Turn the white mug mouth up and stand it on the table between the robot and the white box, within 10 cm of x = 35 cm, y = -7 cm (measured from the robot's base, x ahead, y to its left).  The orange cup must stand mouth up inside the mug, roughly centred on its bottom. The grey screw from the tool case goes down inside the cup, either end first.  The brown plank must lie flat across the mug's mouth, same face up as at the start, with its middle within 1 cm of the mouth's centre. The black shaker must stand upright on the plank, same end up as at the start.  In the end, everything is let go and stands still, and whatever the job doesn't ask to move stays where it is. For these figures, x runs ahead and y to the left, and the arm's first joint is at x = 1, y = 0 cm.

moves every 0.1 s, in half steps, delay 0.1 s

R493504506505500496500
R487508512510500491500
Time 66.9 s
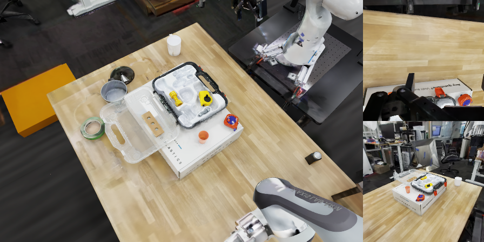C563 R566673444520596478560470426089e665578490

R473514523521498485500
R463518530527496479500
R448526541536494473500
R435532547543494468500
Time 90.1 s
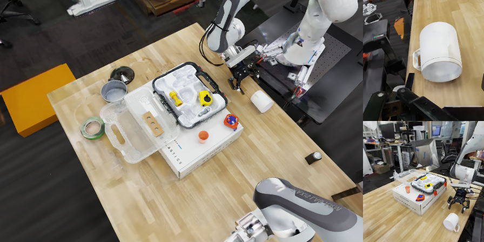C563 R585744416558547434419525446089e585598463

R510506491
R518512484502498499500
R531522472
R542532465
R545536461
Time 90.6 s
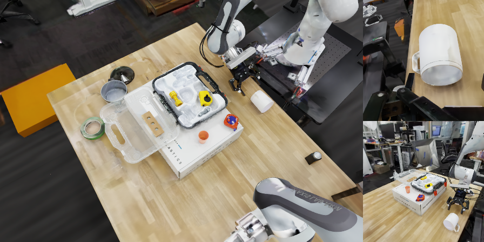C563 R586744413559546433419526447089e584599462

R546540465504496505500
R539536471504496505500
R532530480504496505500
R522522489504496505500
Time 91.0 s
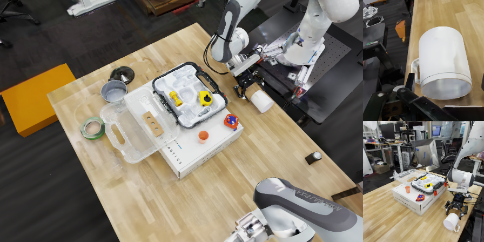C563 R592749408560545434420526446089e582602459

R513516496502498508500
R508510500502498508500
R507508502502498506500
R509508502502498506461
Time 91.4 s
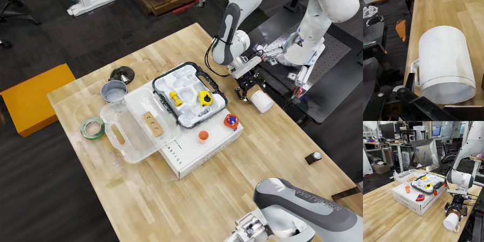C563 R593750407560545434420526446089e581603458

R509508502502498506461
R509506502502498506465
R507502502501500504474
R502500501501500502483
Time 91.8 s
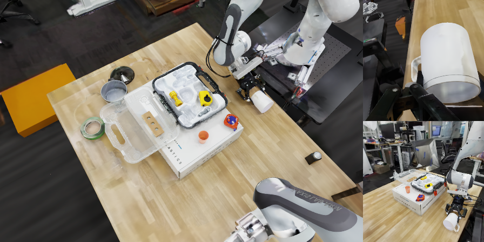C563 R594751406560547435420525445067e581603458

R501500504501500502484
R499500504502500501484
R499500504
R499500504
R499500504
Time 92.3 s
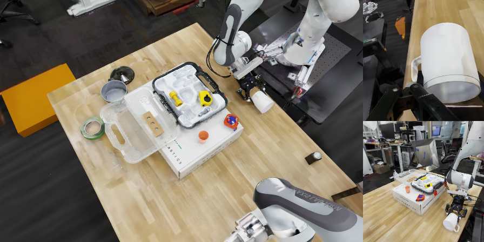C563 R594751406560547435420525445067e581603458

R499500504
R499488504
R499476504
R499464502506500500490
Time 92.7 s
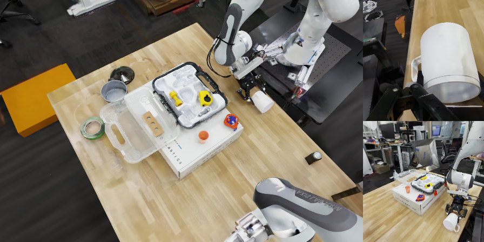C563 R594751407559548435420525445067e582602458

R496450501509500502490
R494440500518498505490
R494436500528496508490
R494438500537492512490
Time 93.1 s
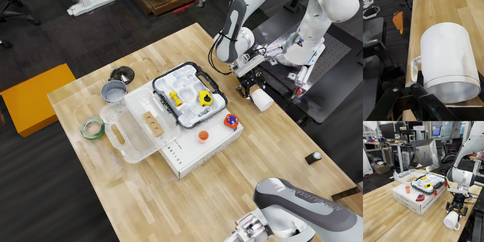C563 R592748408557553437419525447067e587597458

R496442499543488516490
R496446499546486520490
R496448499546486522490
R494452502546486522490
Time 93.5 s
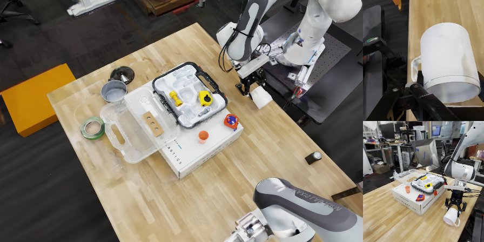C563 R590742408553570453418528449067e600587453

R494454502545486524490
R492460500543486525490
R492462500542484527490
R491468498540484528490
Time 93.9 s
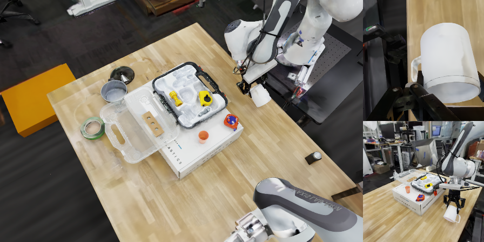C563 R587738409545586474418528450067e612580450

R489470499538482528490
R489474499536482531490
R487478500534482531490
R487482500533480532490
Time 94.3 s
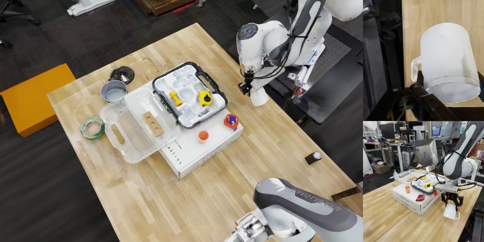C563 R584736409531595496419524447067e620577449

R485484500531480533490
R482488503529480533490
R478492504529480533490
R475494507527478534490
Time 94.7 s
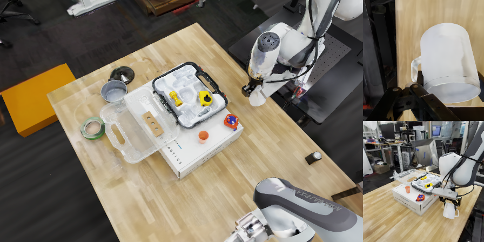C563 R582734408513598513421518441067e624576448

R473496506525478534490
R468500505523476535490
R466504504523476535490
R463508503521476535490
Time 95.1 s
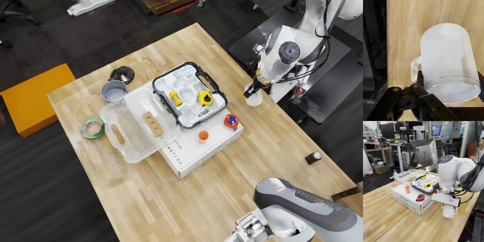C563 R579734408493597523427511432067e625576447

R459512504524474537490
R453516504522474537490
R447516503522474537490
R444520500519478534490
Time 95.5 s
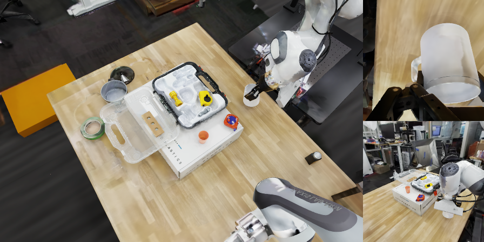C563 R578736408473593527437504422067e624577444

R443522498517482530490
R447518497514488525490
R449518497512494519490
R451516498509496516490
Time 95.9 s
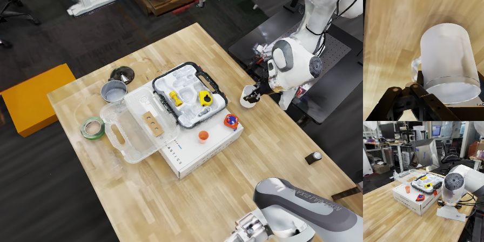C563 R576739408462588527445502417067e621579440

R451516498509498516490
R454516499508498514490e485522458
R456516501508498514490e488522460
R458510498508498512490
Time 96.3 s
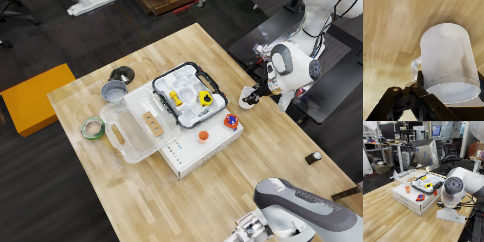C563 R575742408460587528446502416067e620581437

R459506496506500513490
R459502496505500511490
R458500498505500511490
R460498498505500511490
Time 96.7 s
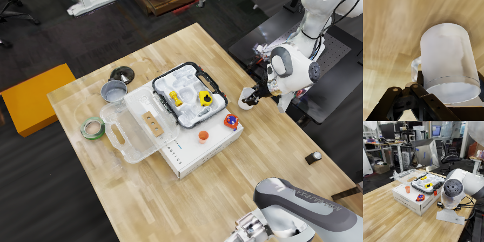C563 R575743408459587528446502416067e619582435

R460498499505500511490
R466498500505500511490
R477500501504498507490
R487500500
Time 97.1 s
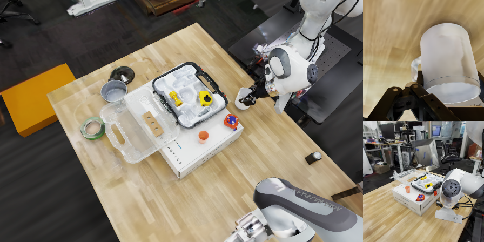C563 R571743408456585529446501416067e619583434

R496500501
hold
hold
hold
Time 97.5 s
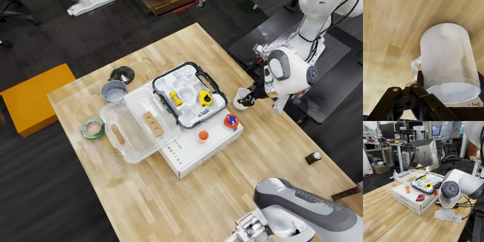C563 R570743408455584530446501416067e618584433

hold
hold
hold
hold
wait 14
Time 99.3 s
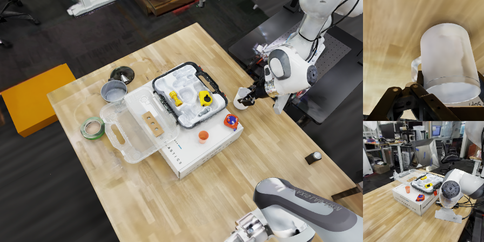C563 R570743408455584530446501416067e619583433

hold
hold
R500500500500500500523
R500500500500500500523
R500500500500500500522
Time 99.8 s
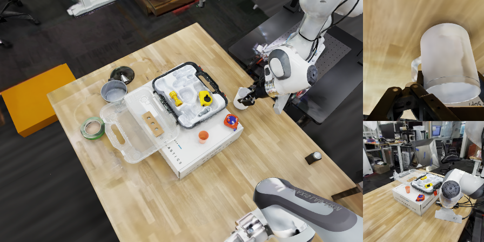C563 R570743408455584530446501416071e619583433

R500502500500500500514
R500502500500500500505
hold
hold
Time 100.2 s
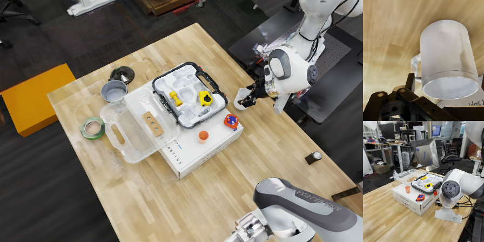C563 R570743408455584530446501416089e619583433

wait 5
R502488499
R505474496
R508448493
R513426494
R508402491502496499500
R503386489503492497500
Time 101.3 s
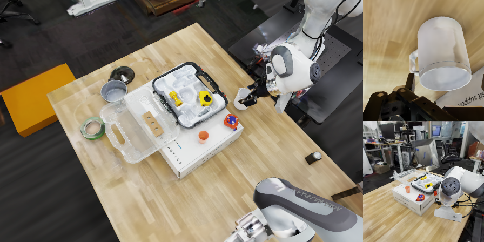C563 R571738406455584529446500416089e622580437

R487376483501484496500
R473372479500478494500
R452374473500468492500
R439380470500462492500
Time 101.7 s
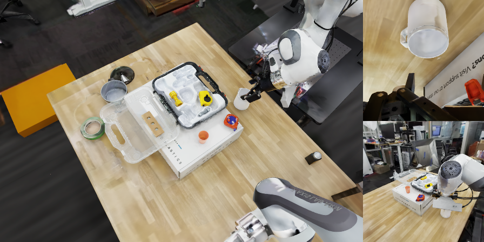C563 R567721401453585525453500412089e632575449

R429392465498458488488
R426402455498454486488
R422416448497452484466
R423428444497452484475
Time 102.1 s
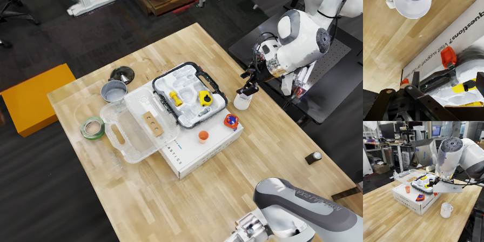C563 R557705397453587515472501404077e638572459

R424444443497452484460
R424458443498450486467
R429472444500450485477
R429486444500452487486
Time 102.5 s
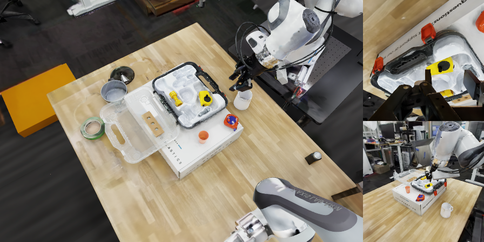C563 R547695390456590503496501400044e638572462

R433504443502454487495
R435516442503454489500
R438530441503454489500
R441536443503456489500
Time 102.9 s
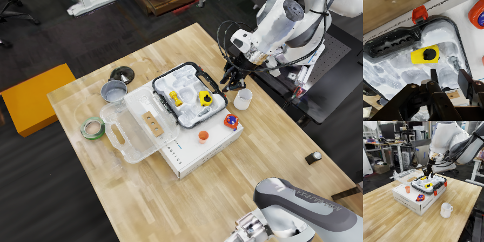C563 R539694385462592494518501402034e633573458

R442546444503456491500
R445548450504460493500
R454544457505468494500
R459542462503472497500
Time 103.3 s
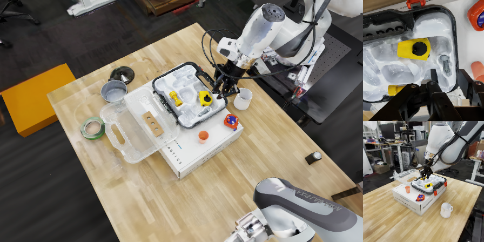C563 R533698380469594489537501407034e627575451

R464536465501476498500
R469534467501480498500
R470530471501482498500
R475524474499486498500
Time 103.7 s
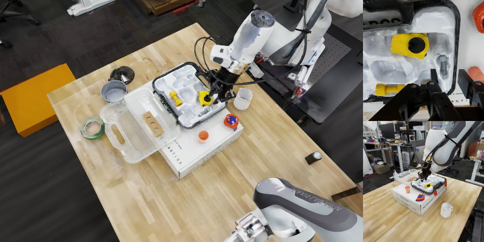C563 R530703378472595487547502412034e623577447

R476524476499488498500
R478524475499488498500
R478526475499488498500
R478524475499490498500
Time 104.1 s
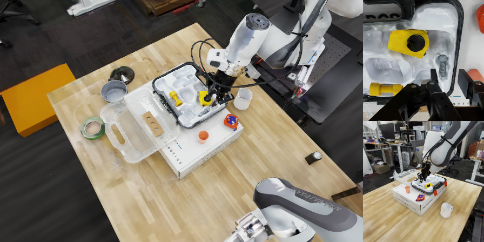C563 R529705377474596487552502414034e621578445

R481520479498492499500
R482516480498494499500
R484512482
R487510483
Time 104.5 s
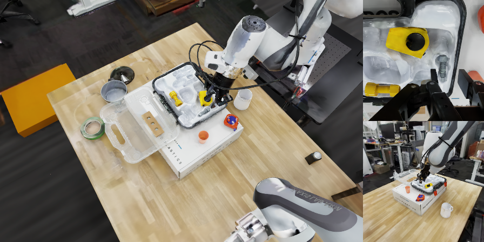C563 R528706376475596486554502416034e619579444

R487510483
R488510483
R490510486
R491508490
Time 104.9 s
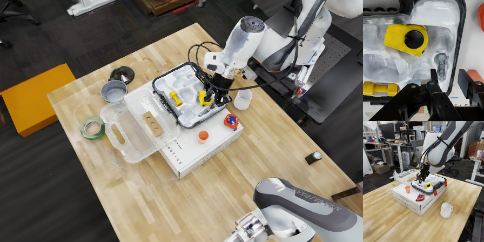C563 R527707375475596485555501416034e618579443

R494506495
hold
hold
R502496501
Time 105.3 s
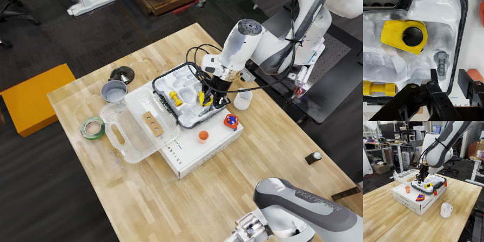C563 R526708374475596485555501417034e617580442

R502496501
R502496501
R502496501
R502496501
R502496501
R502496501
R502496501
R502496501
R502496501
R502498501
R503500503
R505500503
